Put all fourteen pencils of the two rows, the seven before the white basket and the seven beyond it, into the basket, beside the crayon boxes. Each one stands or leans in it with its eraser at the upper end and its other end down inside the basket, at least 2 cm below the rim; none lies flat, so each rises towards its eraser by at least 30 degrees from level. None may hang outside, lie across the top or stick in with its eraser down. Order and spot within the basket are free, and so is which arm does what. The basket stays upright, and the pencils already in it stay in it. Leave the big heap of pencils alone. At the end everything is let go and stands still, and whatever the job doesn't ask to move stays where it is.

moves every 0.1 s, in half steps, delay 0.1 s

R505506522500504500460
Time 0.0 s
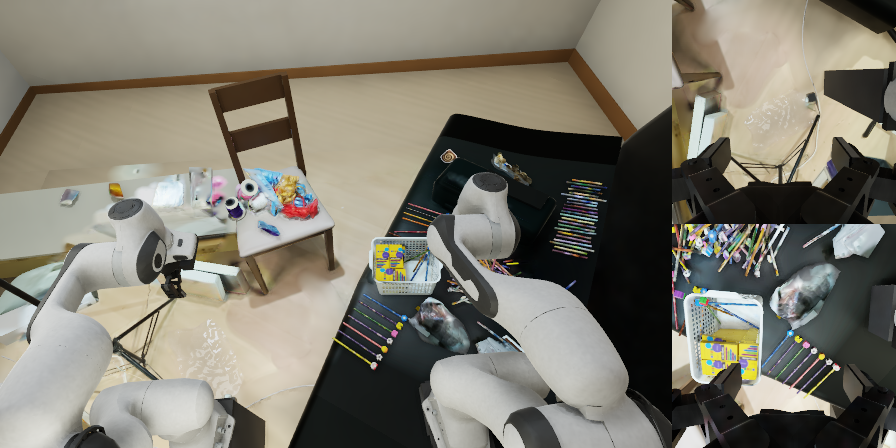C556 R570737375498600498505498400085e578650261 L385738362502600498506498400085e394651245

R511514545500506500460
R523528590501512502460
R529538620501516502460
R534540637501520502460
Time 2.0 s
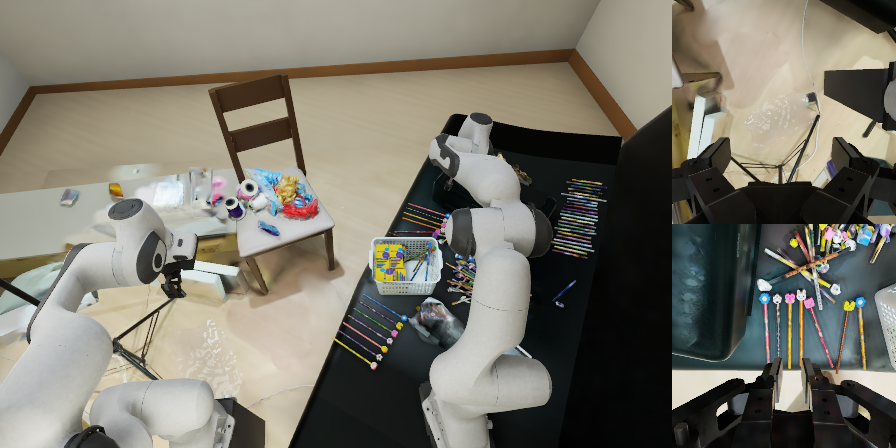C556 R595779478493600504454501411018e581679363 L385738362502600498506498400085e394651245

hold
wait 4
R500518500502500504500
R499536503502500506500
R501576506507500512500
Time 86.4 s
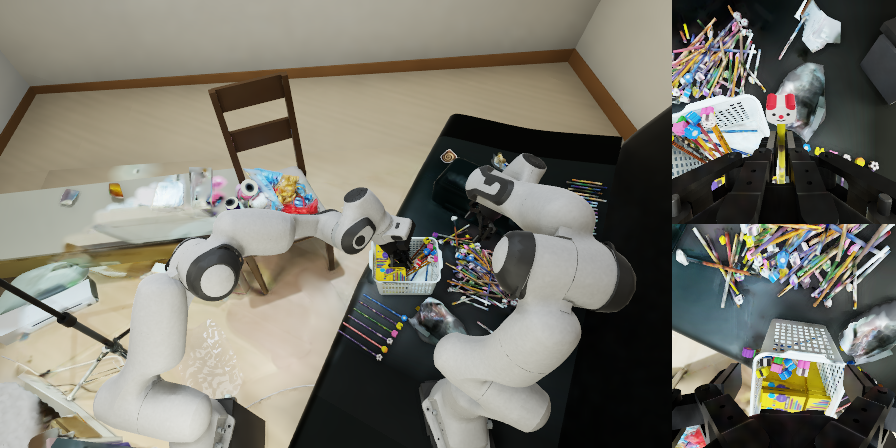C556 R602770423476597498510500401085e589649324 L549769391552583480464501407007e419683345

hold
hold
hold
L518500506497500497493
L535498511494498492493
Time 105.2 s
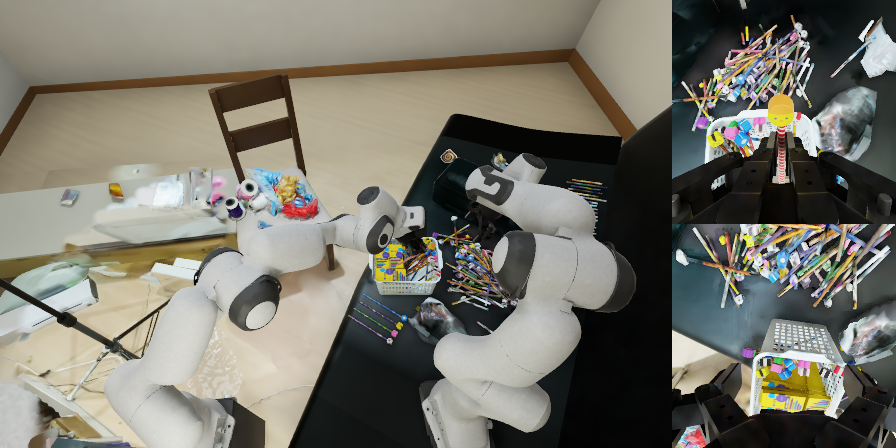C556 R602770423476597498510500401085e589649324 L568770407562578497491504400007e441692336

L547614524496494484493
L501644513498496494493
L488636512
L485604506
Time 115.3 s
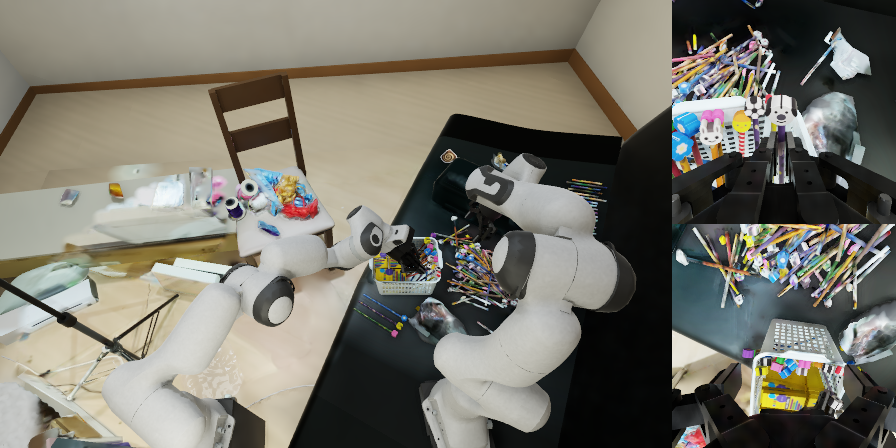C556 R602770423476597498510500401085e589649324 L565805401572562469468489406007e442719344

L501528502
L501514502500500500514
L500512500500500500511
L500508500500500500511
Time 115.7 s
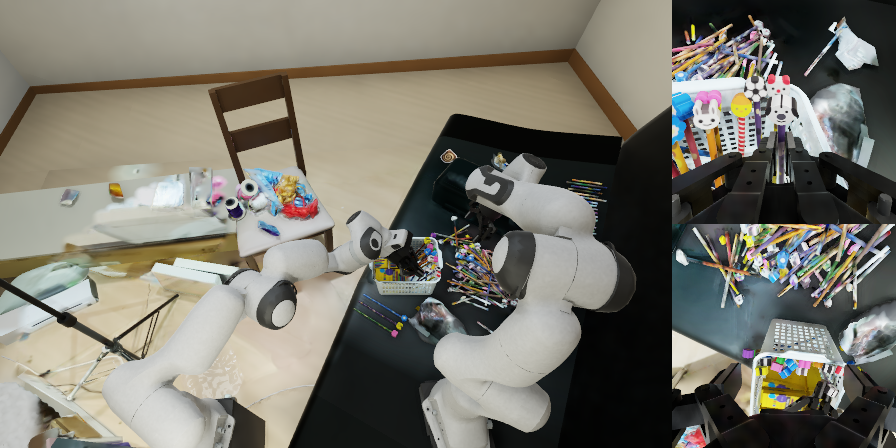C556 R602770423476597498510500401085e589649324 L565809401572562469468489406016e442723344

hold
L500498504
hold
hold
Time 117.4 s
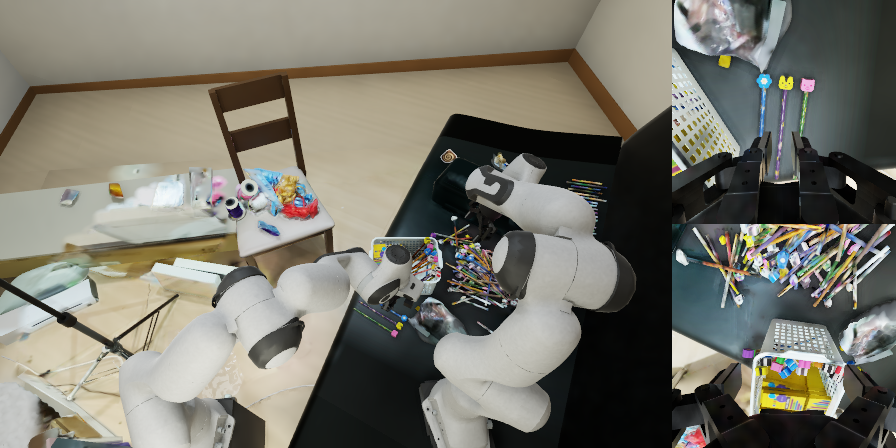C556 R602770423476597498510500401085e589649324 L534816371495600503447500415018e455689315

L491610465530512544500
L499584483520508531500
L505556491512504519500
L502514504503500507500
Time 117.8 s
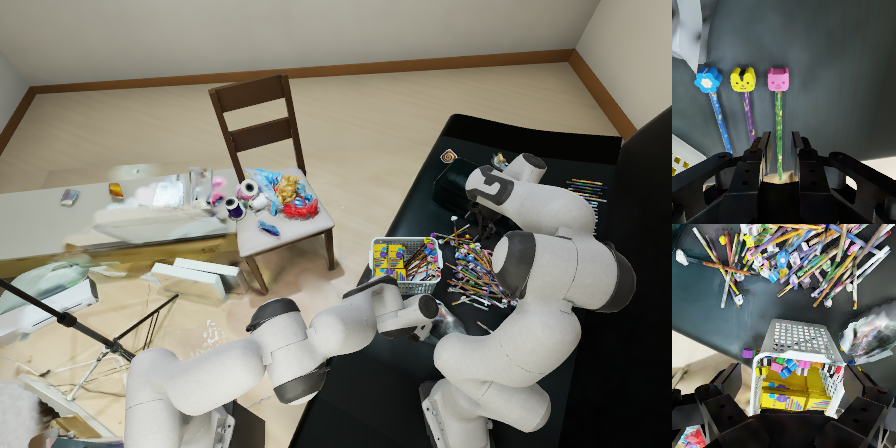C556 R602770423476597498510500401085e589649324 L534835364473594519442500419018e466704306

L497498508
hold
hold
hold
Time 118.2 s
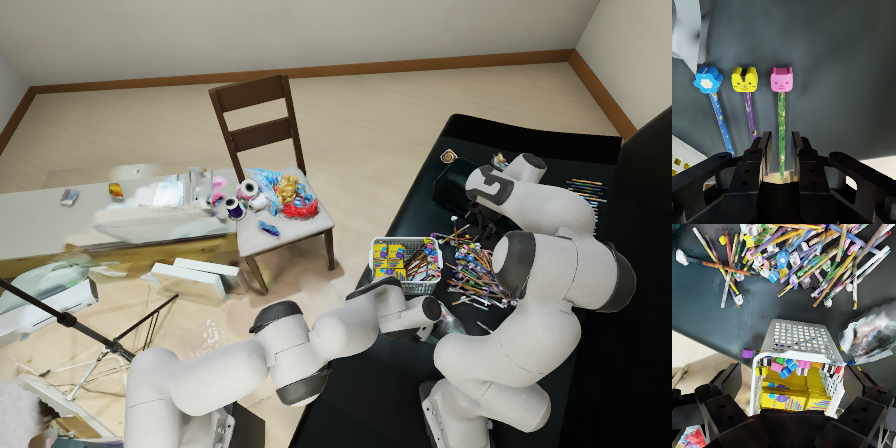C556 R602770423476597498510500401085e589649324 L533834365471594520442499419018e467707306

hold
L503518497
L503534497
L507548497
L508550499
L508532499
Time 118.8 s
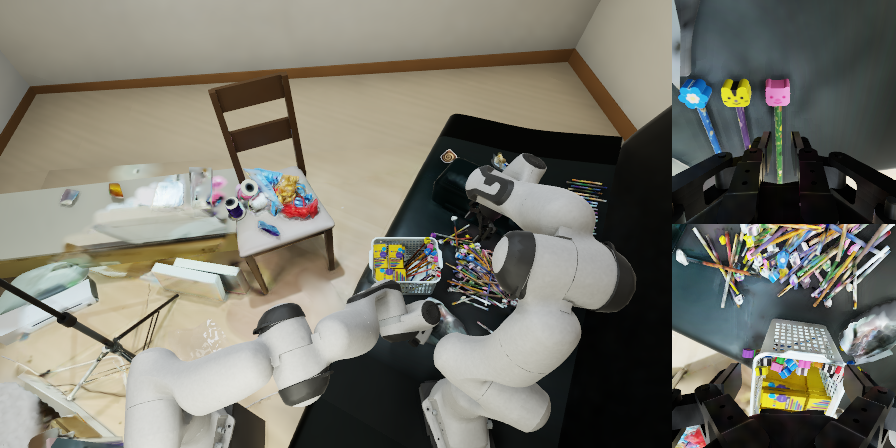C556 R602770423476597498510500401085e589649324 L534843364471594520442499419018e468712306

L506520499
L504508500
L503506501
L502506499499500498482
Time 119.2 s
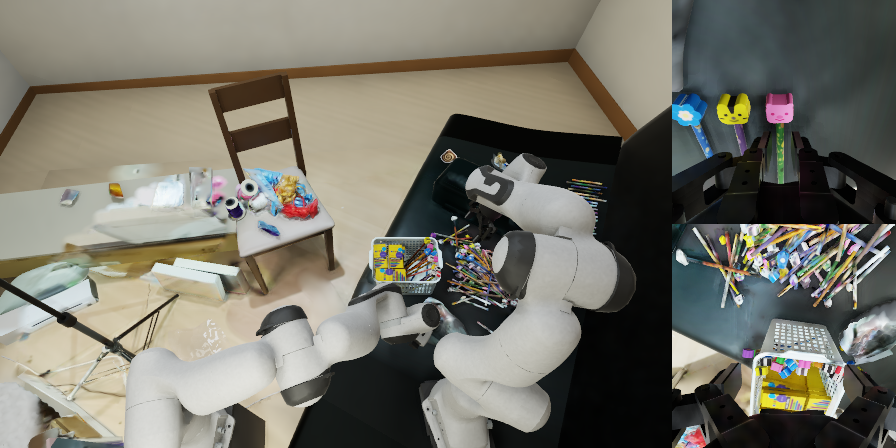C556 R602770423476597498510500401085e589649324 L534845364471594520442499419018e468715306

L502504499499500498482
L502502499500500500485
L500502500500500500493
L500500500500500500493
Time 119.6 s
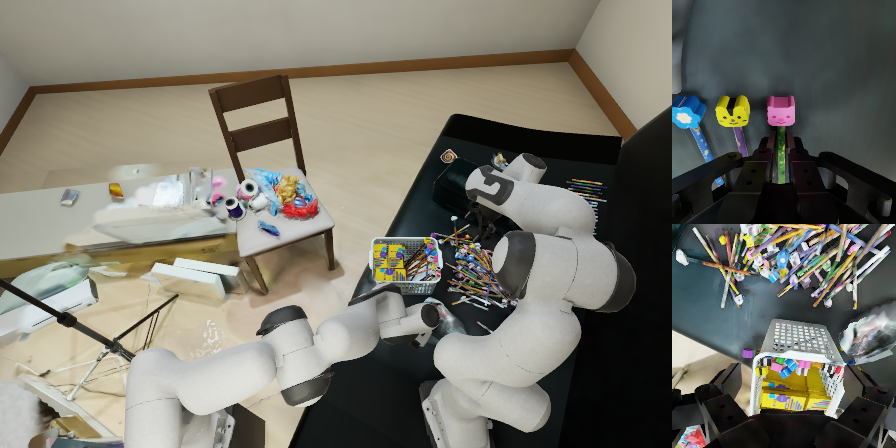C556 R602770423476597498510500401085e589649324 L534846364471594520442499419007e468715307

L500500500500500500493
L499478503
L497456503
L493408509498498496493
L489378515497498493493
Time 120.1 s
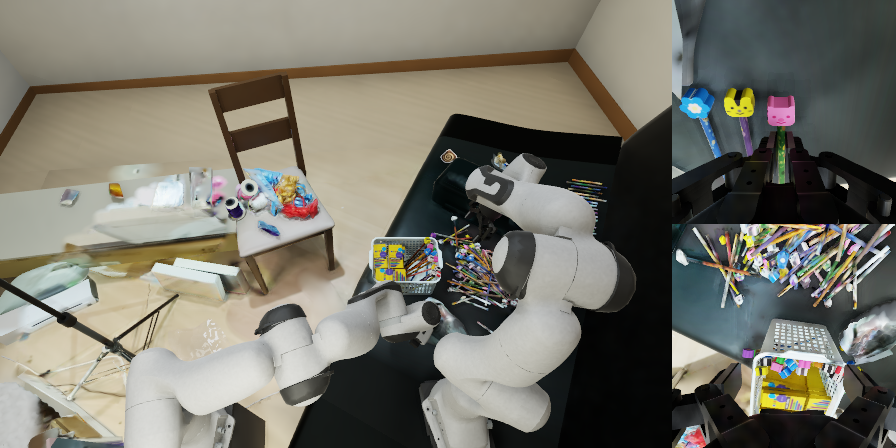C556 R602770423476597498510500401085e589649324 L535838365472594519442500418007e466708307

L489362526491496484493
L490366533486492478493
L497374538483490470493
L502374540482490468493
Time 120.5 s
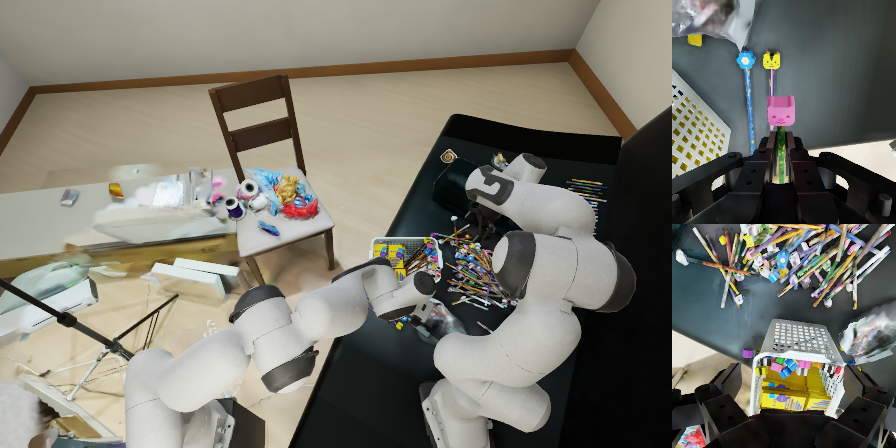C556 R602770423476597498510500401085e589649324 L534809372486598511447502415007e456687311

L514376544478488459493
L521378550474486454493
L529394557472484449493
L538404558471484447493
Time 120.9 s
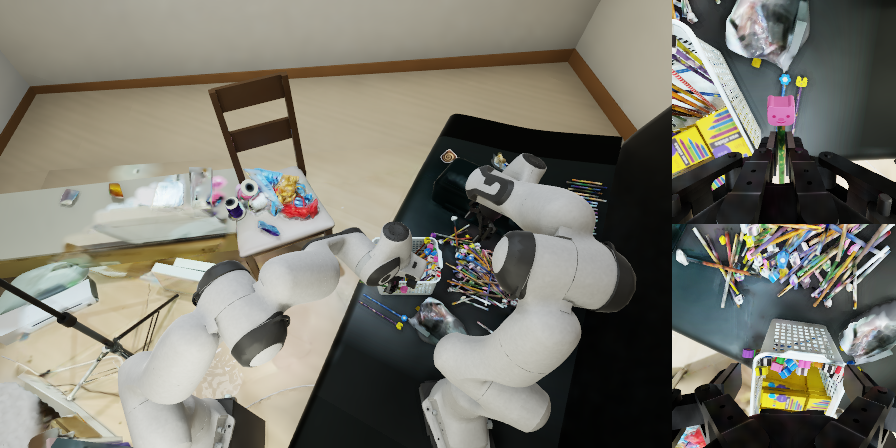C556 R602770423476597498510500401085e589649324 L538783384518598494458502409007e443675319

L550424551472484444493
L549438549473484446493
L536462535480488463493
L527476523487494475493
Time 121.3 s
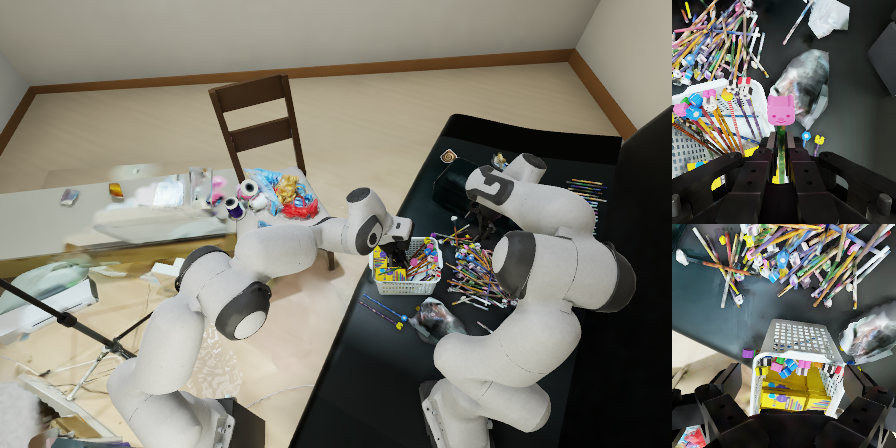C556 R602770423476597498510500401085e589649324 L546770395552583482470498405007e435675328

L517488504495498489493
L508494499
hold
hold
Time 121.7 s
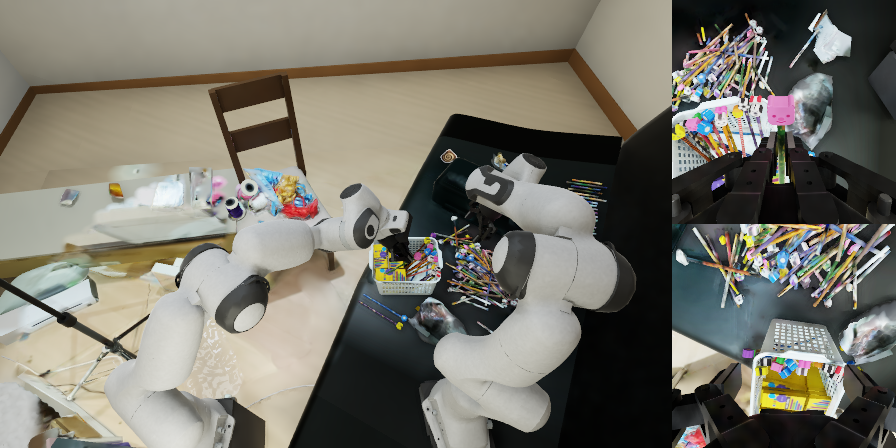C556 R602770423476597498510500401085e589649324 L548769395556580481471498404007e434677331

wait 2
L521498508496498495493
L543496519493496488493
L586500539487492475493
L613508552483490466493
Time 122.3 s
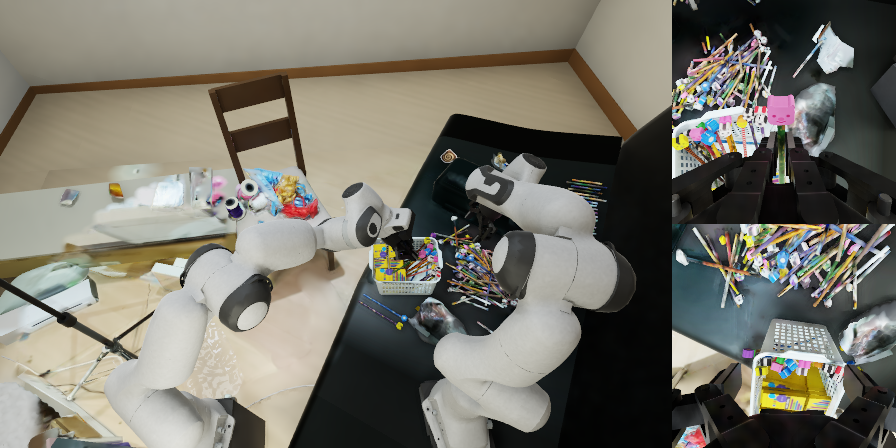C556 R602770423476597498510500401085e589649324 L556768398563575479474496404007e437685334

L588564543486492473493
L548614525491496484493
L505642507496498495493
L497632503
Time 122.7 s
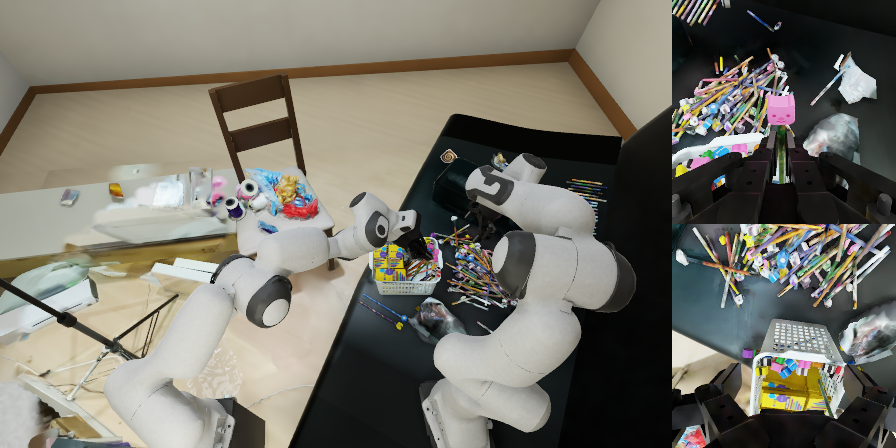C556 R602770423476597498510500401085e589649324 L568789404573565477477492403007e442706341

L493604503
L495582504
L500548504
L501526502
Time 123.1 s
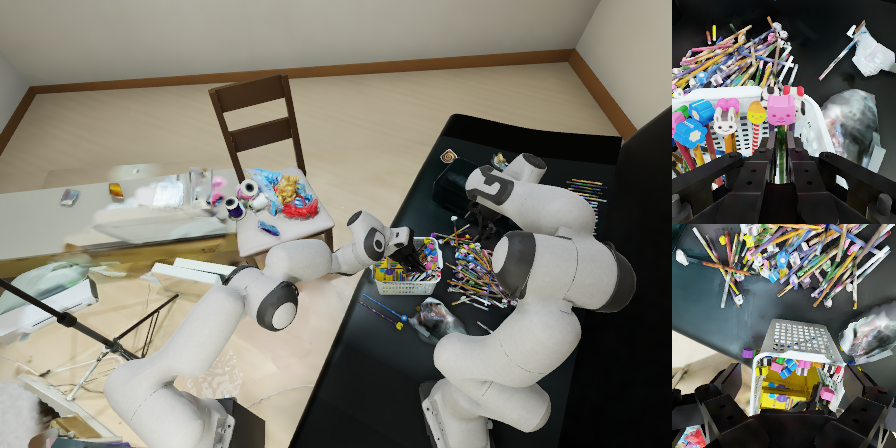C556 R602770423476597498510500401085e589649324 L566807404573564477477492403007e444718342

L503512501501500497514
L502510499501500497511
L500508500499500498511
hold
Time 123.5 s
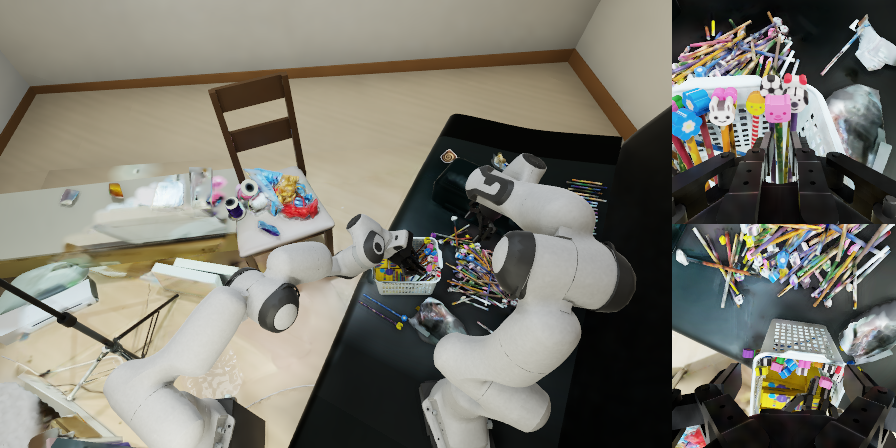C556 R602770423476597498510500401085e589649324 L566809404574564477477492403018e444721342

L501498502
hold
hold
hold
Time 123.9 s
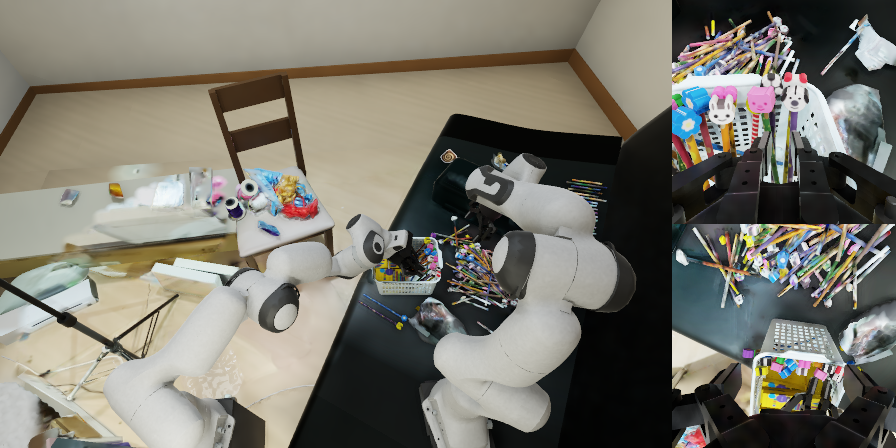C556 R602770423476597498510500401085e589649324 L566809404574564477477492403018e443720343

L487486505
L472472510
L457438492507504510500
L456416469511508521500
L451446430520512542500
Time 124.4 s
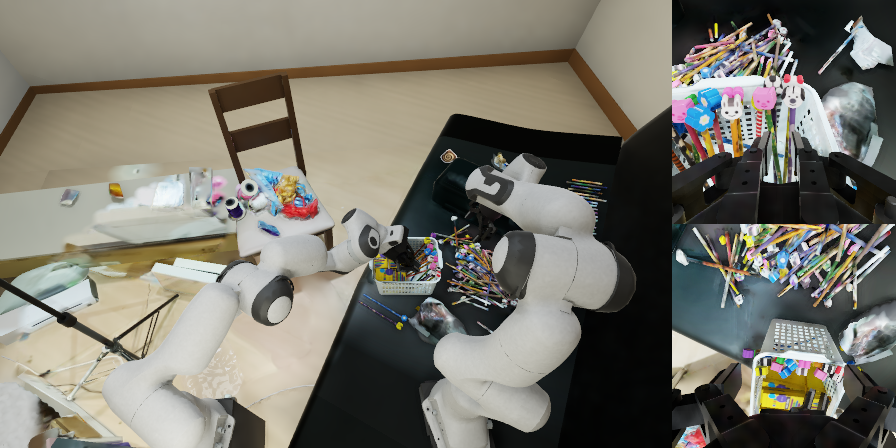C556 R602770423476597498510500401085e589649324 L559799403569569478474494404018e442708341

L441492412527516554500
L436540410529518559500
L443540418530516555500
L448546433530516555500
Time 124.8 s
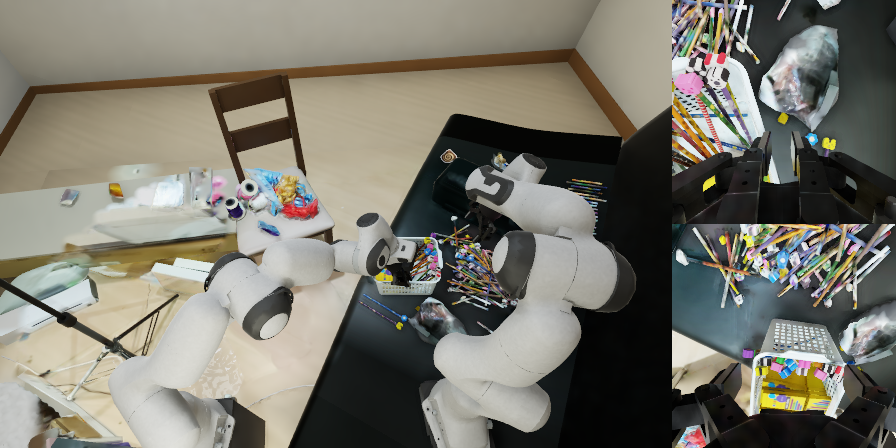C556 R602770423476597498510500401085e589649324 L549800385536592486462501407018e447689328

L448558439531516557500
L461582454531518557500
L471594462530518555500
L483608481528516551500
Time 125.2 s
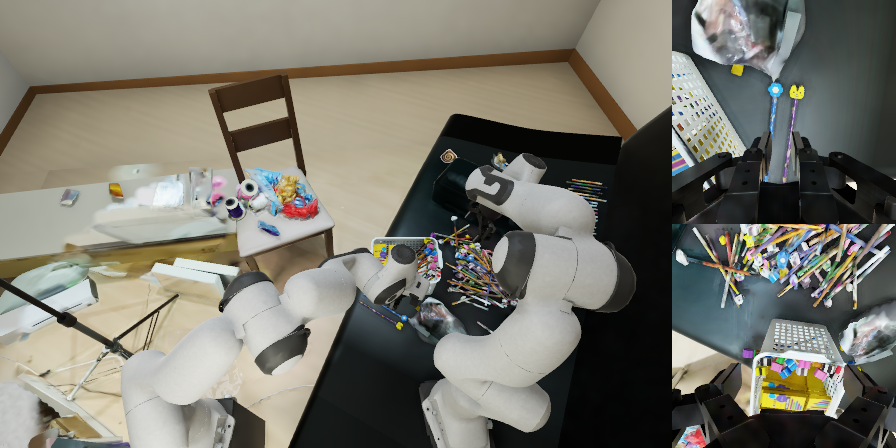C556 R602770423476597498510500401085e589649324 L540816373496600504449501414018e458694314

L491610493527514547500
L499582503520510531500
L503554507512506519500
L501512513505502507500
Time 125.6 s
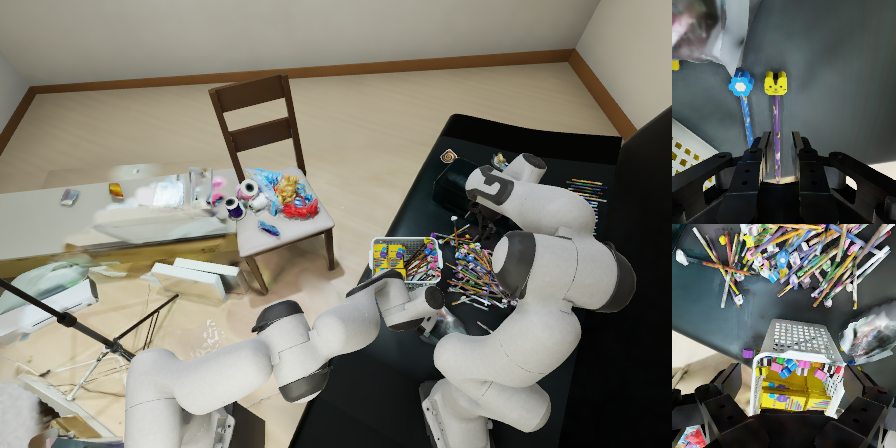C556 R602770423476597498510500401085e589649324 L539835371473594519441500419018e467711308

L498496510
L501496502
hold
hold
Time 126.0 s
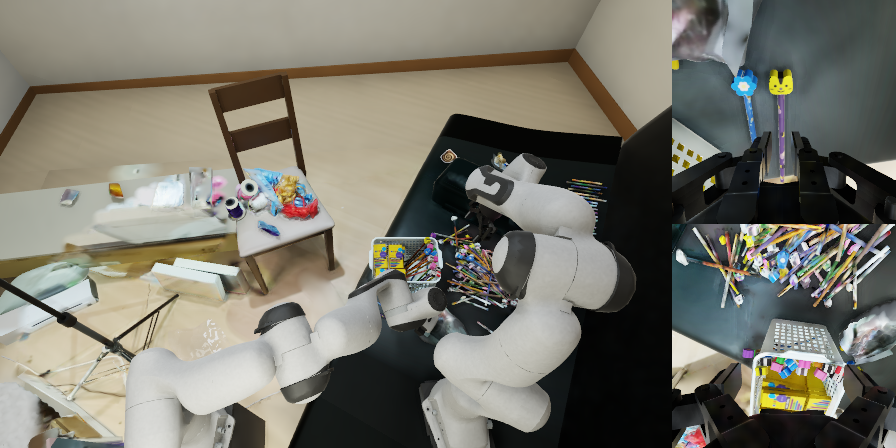C556 R602770423476597498510500401085e589649324 L539835372472594520441499419018e467715308

hold
L500514500
L502530499
L504548498
L506552499
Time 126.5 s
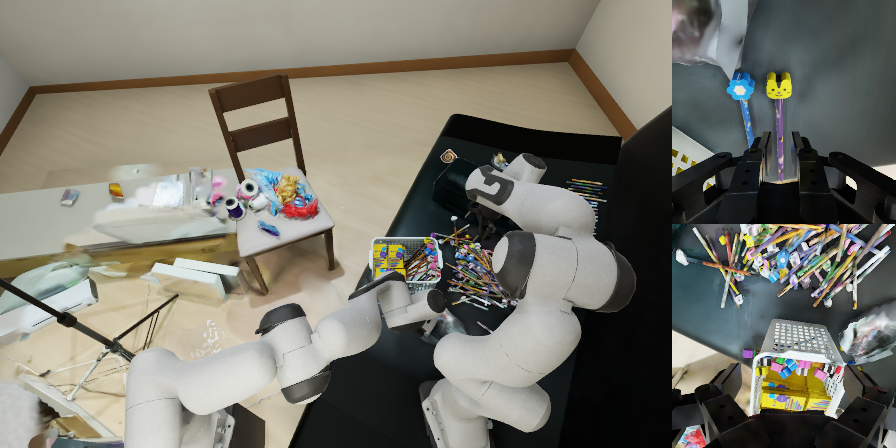C556 R602770423476597498510500401085e589649324 L538840371472594520441500419018e468718308

L507534501
L507518501
L504506500
L502506499
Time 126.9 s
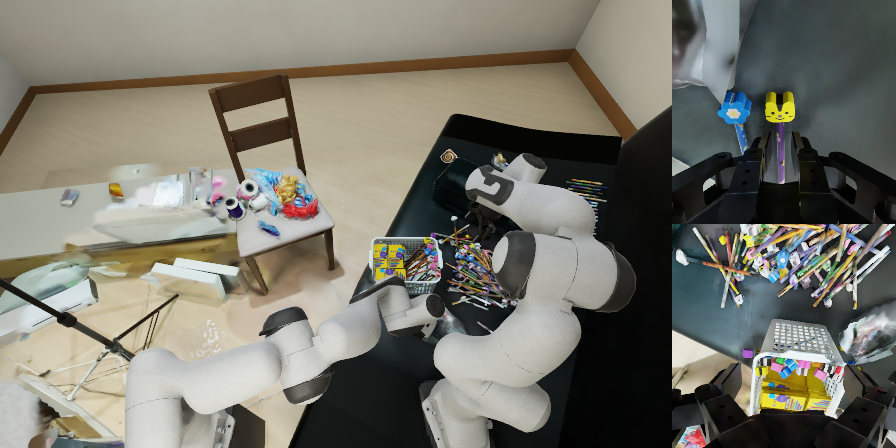C556 R602770423476597498510500401085e589649324 L539845371472594520441500419018e468724309

L500506500500498500482
L501504502500498500482
L501500502500500500485
L501500502498500501493
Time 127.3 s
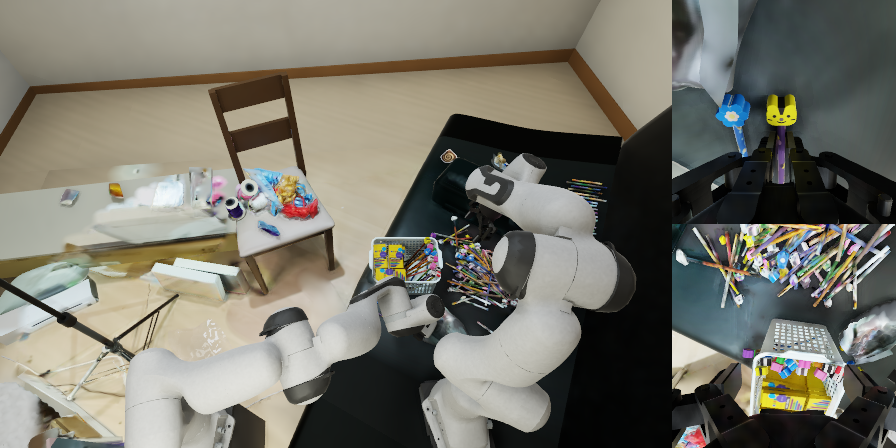C556 R602770423476597498510500401085e589649324 L539846371472594520442500418007e468725309

L500500500498500501493
L502500499500500500493
hold
hold
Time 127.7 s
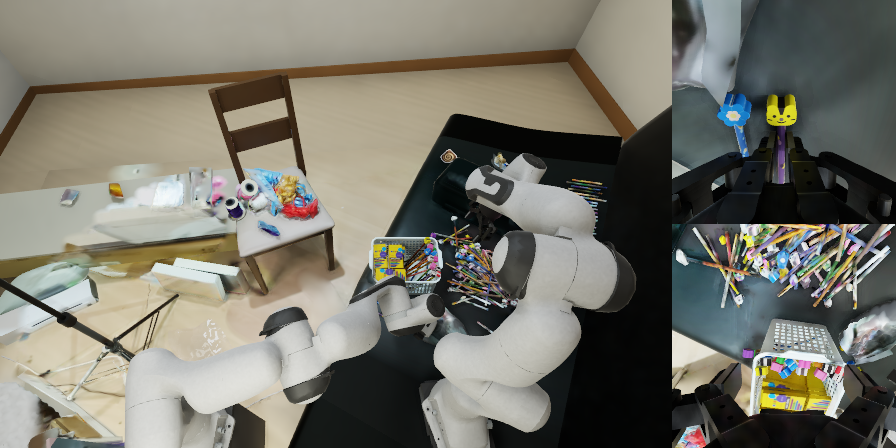C556 R602770423476597498510500401085e589649324 L540846371472594520442500419007e467725309

hold
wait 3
L499478503
L497456503
L493408505498498496493
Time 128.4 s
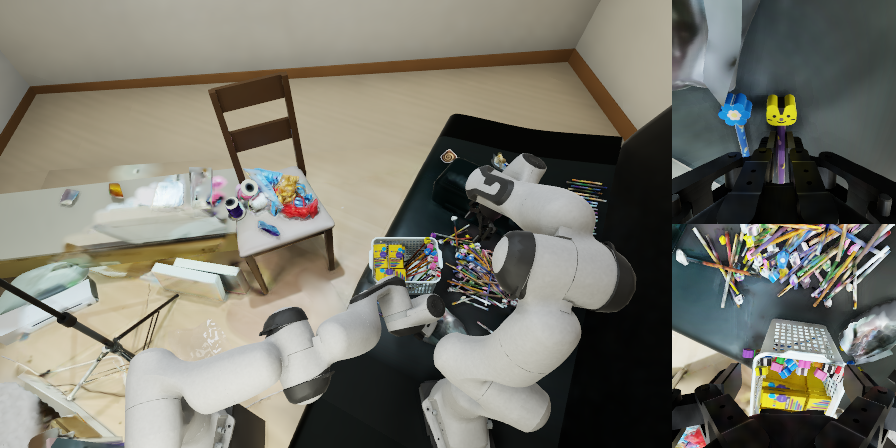C556 R602770423476597498510500401085e589649324 L540842372472594520442500418007e467719309

L490378507497496493493
L489360509493494483493
L489364511490490476493
L492370512487488471493
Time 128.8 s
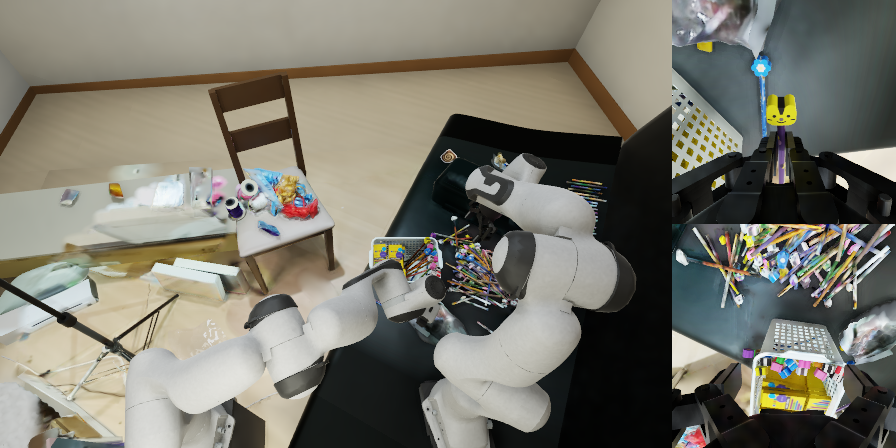C556 R602770423476597498510500401085e589649324 L539815374482597516447504415007e462697309

L494370516487488471493
L509372531486486462493
L516378548483482455493
L525402574480478448493
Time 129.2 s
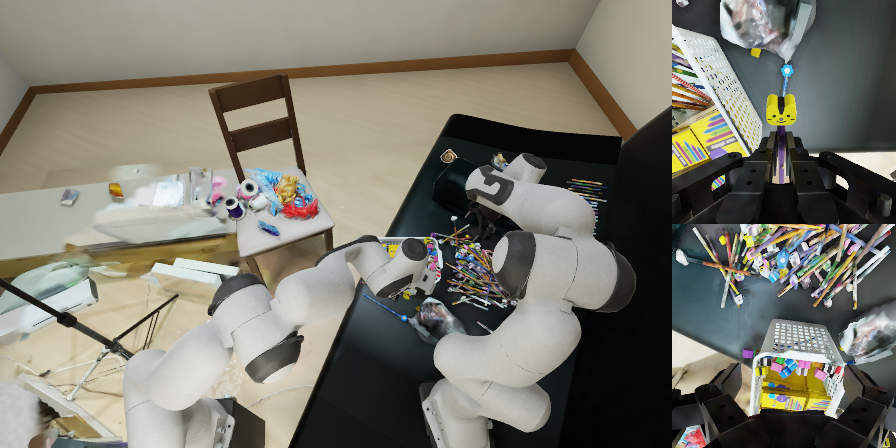C556 R602770423476597498510500401085e589649324 L541788381507600506459508409007e450679313

L534420585480478443493
L546438587480480443493
L546446583482480447493
L537462561485486461493
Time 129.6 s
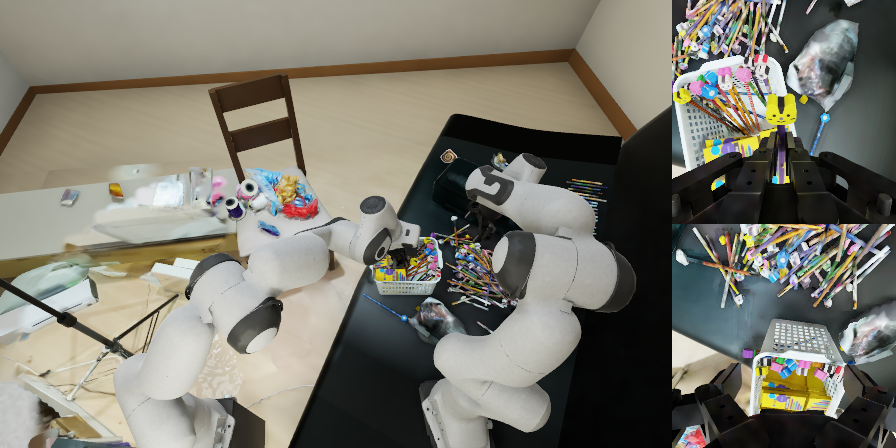C556 R602770423476597498510500401085e589649324 L547773400544590498479508403007e441676323

L526474541490490472493
L518488512495496487493
L510494504
hold
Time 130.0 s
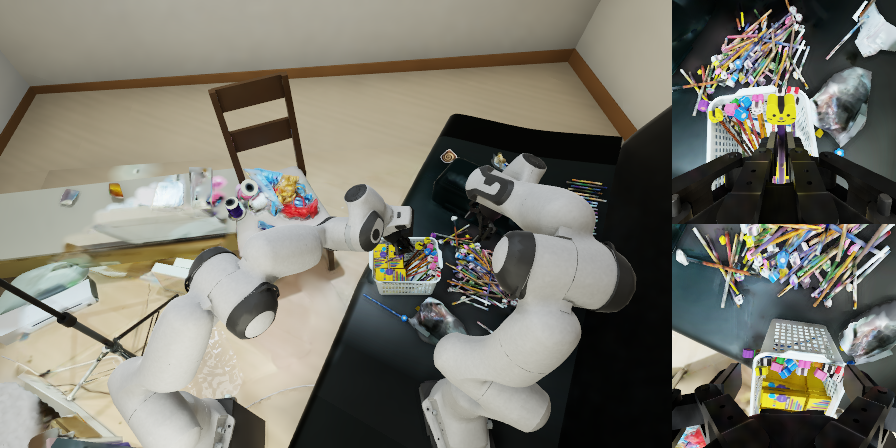C556 R602770423476597498510500401085e589649324 L550770405555584496484506401007e439679329

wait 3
L523496508499498494493
L543496514496494486493
L585502531491488473493
L609512543488486466493
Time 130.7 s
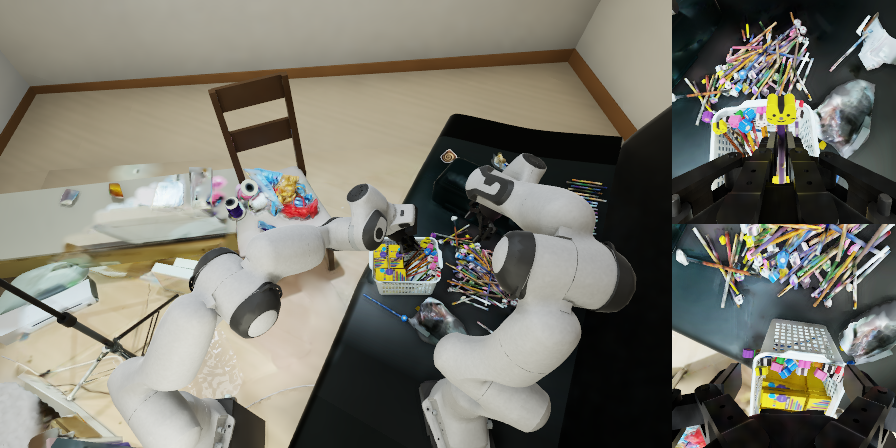C556 R602770423476597498510500401085e589649324 L559769408562578496489504401007e441687332

L583566537493490473493
L539614520497494484493
L497638508499498494493
L488628507
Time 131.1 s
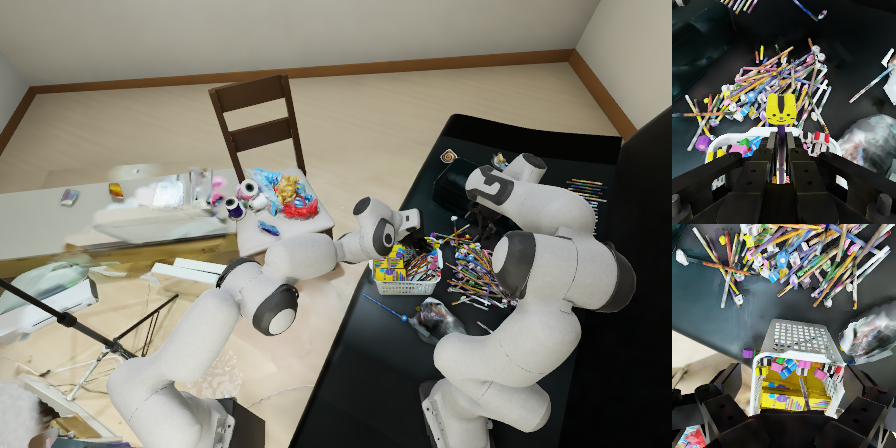C556 R602770423476597498510500401085e589649324 L569790412572570497495501400007e446707338

L490598507
L495580504
L500546500
L501524502
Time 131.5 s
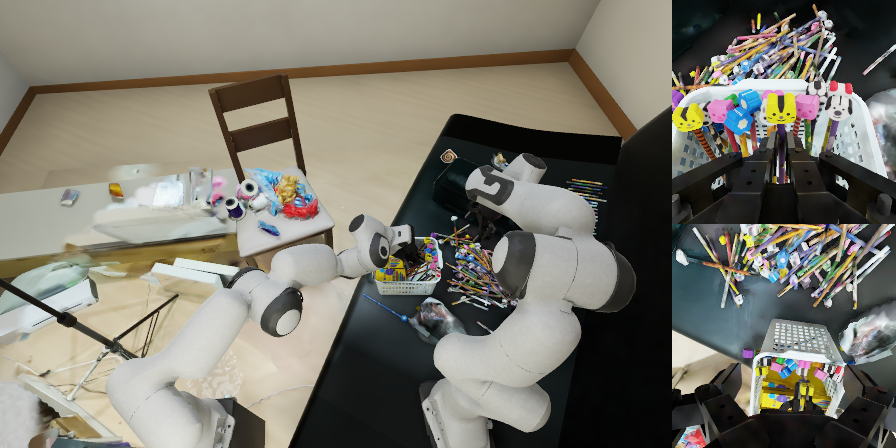C556 R602770423476597498510500401085e589649324 L566808413572569497494501400007e447719340

L501510502500500500514
L501508502499500498511
L502506499500500500511
hold
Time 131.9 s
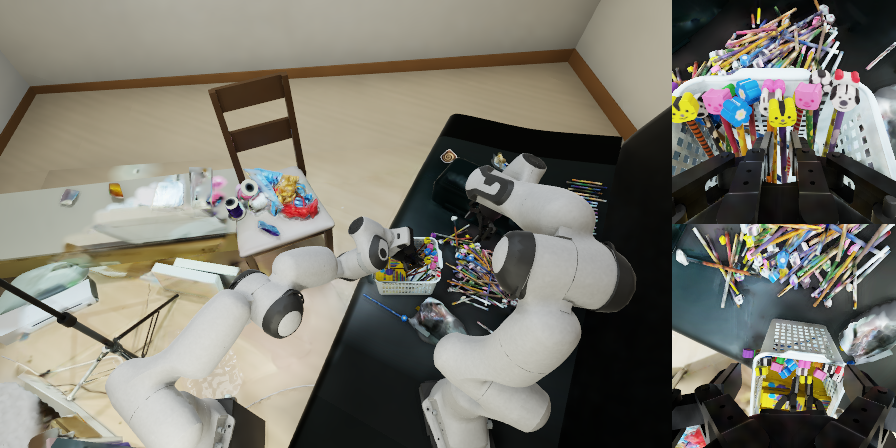C556 R602770423476597498510500401085e589649324 L566810413572569497495501400018e447721340

L502496499
hold
hold
hold
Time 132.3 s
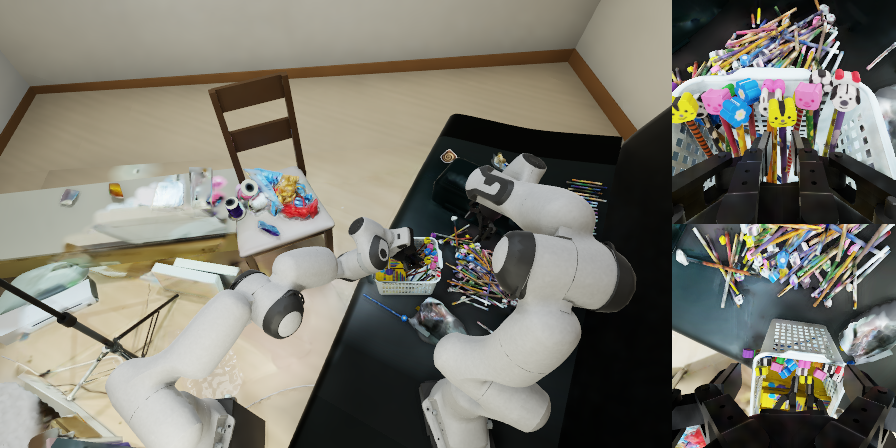C556 R602770423476597498510500401085e589649324 L566810413572569497495501400018e447721340

L485484500
L470468500
L459432480504504509500
L460408458509510520500
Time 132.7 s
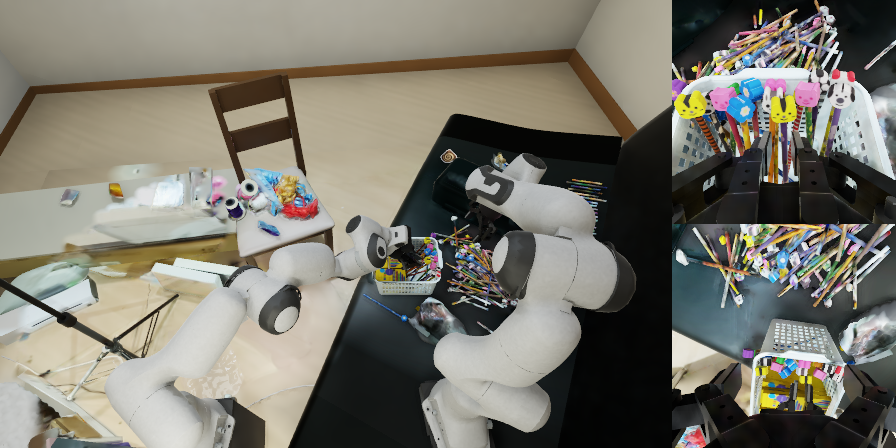C556 R602770423476597498510500401085e589649324 L561804413571571497493502400018e445710338

L457432418517516541500
L445472397521520554500
L440518395524520562500
L448524407525520559500
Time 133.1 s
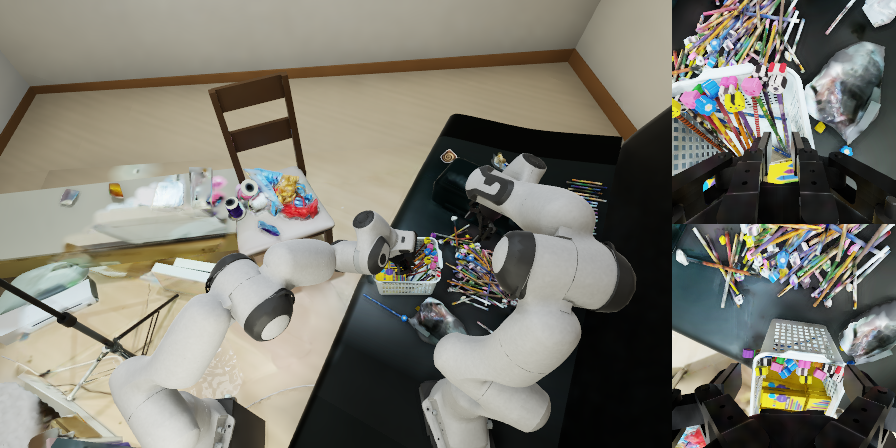C556 R602770423476597498510500401085e589649324 L551795395543590500476511404018e447689327

L455542424527520558500
L458560433527520558500
L473598451526520556500
L485620465525520553500
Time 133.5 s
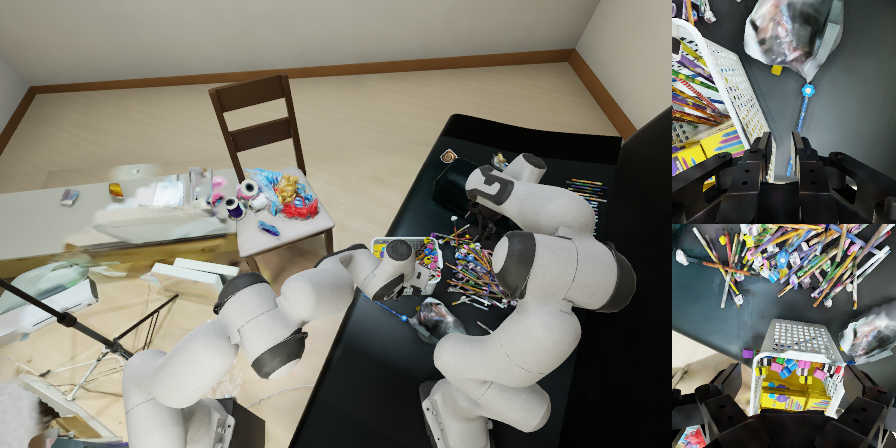C556 R602770423476597498510500401085e589649324 L542806379504599513456514411018e457690312

L500630489521516543500
L506624504517514536500
L511584511511510526500
L510554509507504517500
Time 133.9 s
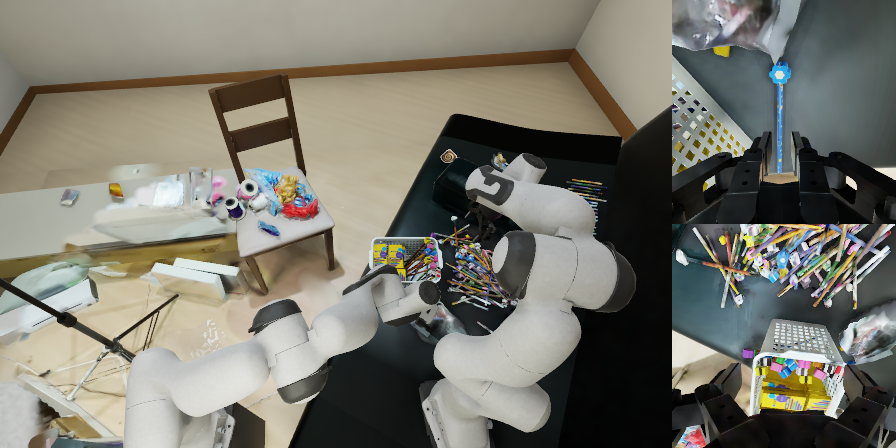C556 R602770423476597498510500401085e589649324 L542832378480594526443510419018e467709307

L508518503503502507500
L503502503
hold
hold
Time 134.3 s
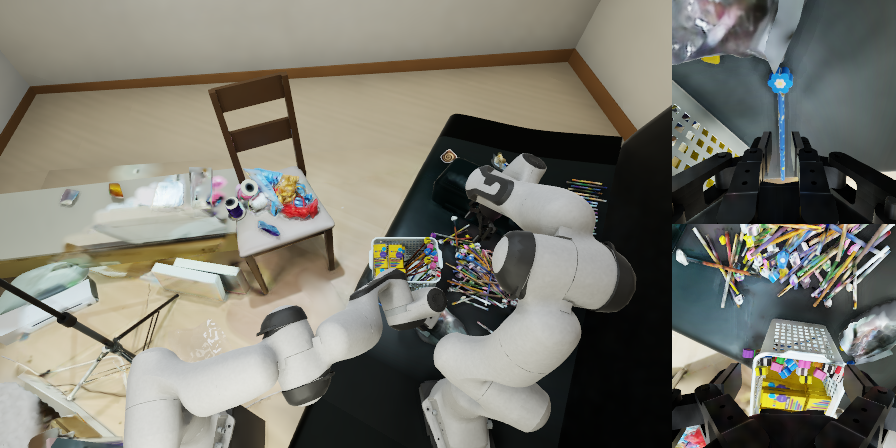C556 R602770423476597498510500401085e589649324 L543834378477593528442510419018e468717307

hold
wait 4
L502516499
L504532500
L509548501
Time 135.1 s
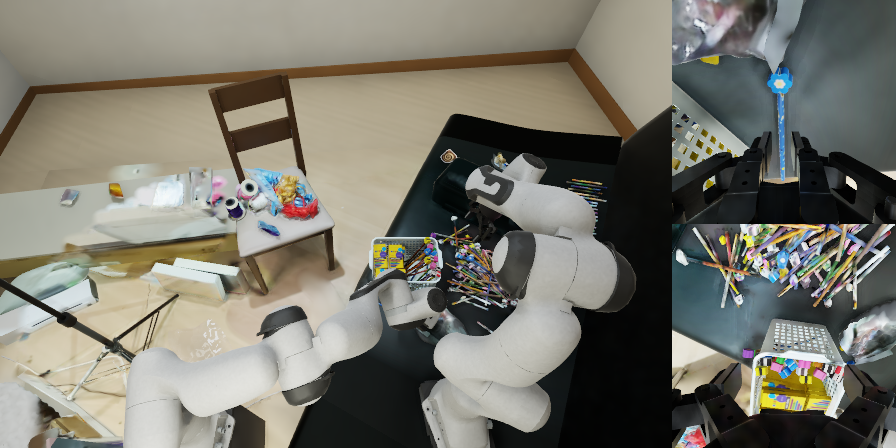C556 R602770423476597498510500401085e589649324 L543837378477593528442509419018e468720308

L510552502499498498500
L510534502
L506520504
L504508500
